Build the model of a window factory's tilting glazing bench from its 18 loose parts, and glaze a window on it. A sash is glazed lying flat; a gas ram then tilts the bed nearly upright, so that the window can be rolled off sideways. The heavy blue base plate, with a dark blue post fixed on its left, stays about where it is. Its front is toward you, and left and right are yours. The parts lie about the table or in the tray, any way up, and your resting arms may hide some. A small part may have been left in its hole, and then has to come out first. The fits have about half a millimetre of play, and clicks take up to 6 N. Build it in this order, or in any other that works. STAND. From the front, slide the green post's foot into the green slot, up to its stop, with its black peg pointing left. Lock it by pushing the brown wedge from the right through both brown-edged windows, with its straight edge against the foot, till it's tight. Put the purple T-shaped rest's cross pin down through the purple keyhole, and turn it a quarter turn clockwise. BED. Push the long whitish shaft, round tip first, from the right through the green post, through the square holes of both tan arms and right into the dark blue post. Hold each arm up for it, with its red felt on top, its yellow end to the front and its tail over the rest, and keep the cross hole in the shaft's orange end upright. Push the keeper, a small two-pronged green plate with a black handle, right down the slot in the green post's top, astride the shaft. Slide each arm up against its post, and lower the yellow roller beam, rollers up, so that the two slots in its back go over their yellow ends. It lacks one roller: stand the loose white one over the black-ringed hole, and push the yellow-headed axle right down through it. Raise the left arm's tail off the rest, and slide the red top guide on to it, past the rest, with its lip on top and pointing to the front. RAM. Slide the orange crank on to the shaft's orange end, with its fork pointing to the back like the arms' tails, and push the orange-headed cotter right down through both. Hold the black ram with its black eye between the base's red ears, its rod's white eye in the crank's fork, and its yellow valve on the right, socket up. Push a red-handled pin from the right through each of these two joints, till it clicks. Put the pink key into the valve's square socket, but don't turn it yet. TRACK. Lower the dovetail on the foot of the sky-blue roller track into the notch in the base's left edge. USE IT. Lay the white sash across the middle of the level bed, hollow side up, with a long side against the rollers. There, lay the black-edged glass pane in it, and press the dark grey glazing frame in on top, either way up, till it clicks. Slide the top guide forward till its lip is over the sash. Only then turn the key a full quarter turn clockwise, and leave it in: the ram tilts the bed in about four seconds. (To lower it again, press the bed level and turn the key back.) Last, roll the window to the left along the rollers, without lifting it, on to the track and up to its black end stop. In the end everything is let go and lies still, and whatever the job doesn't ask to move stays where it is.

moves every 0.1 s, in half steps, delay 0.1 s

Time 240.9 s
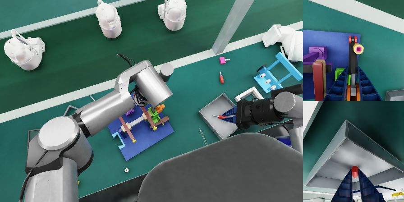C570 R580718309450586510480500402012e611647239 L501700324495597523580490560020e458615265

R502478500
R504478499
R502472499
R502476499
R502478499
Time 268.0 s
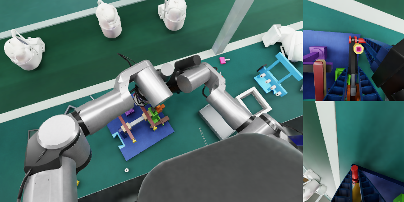C570 R500714342446581522545550426012e578646276 L501700324495597523580490560020e458614265

R491498496
R489498495501498502490
R487500493
R489500493
R489500493
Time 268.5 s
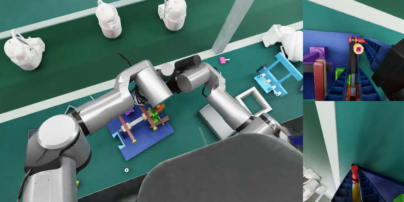C570 R500714342445581522545551426012e578646276 L501700324495597523580490560020e458614265

R489498493
R489498493
R489498495
R494500499
R496500499
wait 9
R496498499500500500514
R496498499500500500507
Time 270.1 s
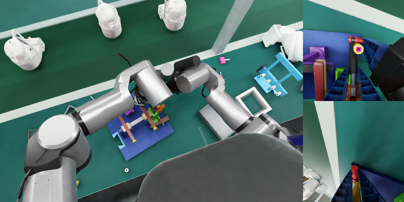C570 R499714342445580522544551426012e578647276 L501700324495597523580490560020e458614265

R496498499500500500505
R499500498
hold
R497500497
R499500496
R499500496
R499500496
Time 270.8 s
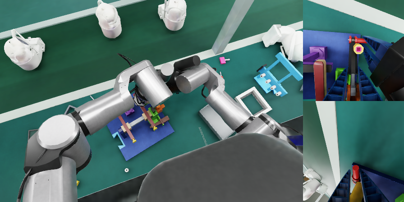C570 R499714342445580523544551426019e578647276 L501700324495597523580490560020e458614265

R506492493
R512482491
R518480492
R526484494
R528484494
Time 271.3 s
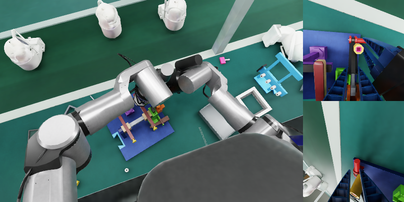C570 R500709341444580522544552427019e580647275 L501700324495597523580490560020e458614265

R526484494
R526484494
R527482492
R528484494
R521494497
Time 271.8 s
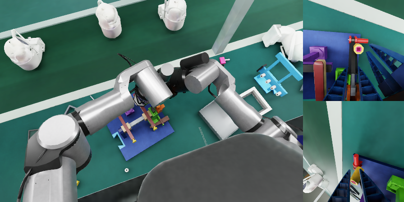C570 R504703339444580522544552427019e585647274 L501700324495597523580490560020e458614265

R515502499
R511506498
R510506500
R510506500
R508504500
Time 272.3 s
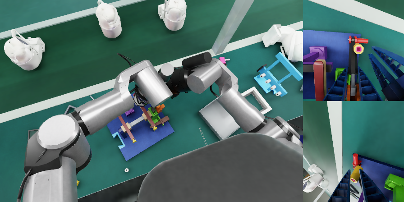C570 R505703339444580522544552427019e587647274 L501700324495597523580490560020e458614265

R504502499
hold
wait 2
R504502501502498500500e502500499
R511504505507496497500e504504493
R522508511513494495500e508508485
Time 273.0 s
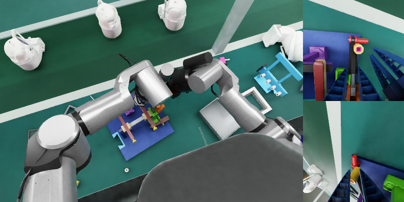C570 R506703339445580523545552427019e587647273 L501700324495597523580490560020e458614265

R532512514520492494500e511510478
R543518516525490491500e515514469
R556520517528488486500e517514463
R565520519531486482500e518516459
R578522518534484479500e521514452
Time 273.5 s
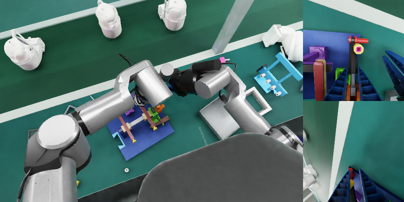C570 R518707343450579534558561445019e591649266 L501700324495597523580490560020e458614265

R591522517534484475500e522514448
R601522515536484469500e523512444
R610518513535484465500e524510442
R615516508533482463500e522508441
R618510505530482460500e522504441
